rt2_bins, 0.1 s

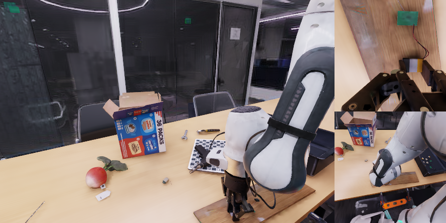R 341 120 31, -2 -1 -100, -94 35 2, 30. Camera 106 480 506, 83 -46 -32, -49 -87 -2

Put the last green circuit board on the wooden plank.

0 128 128 128 128 128 128 255
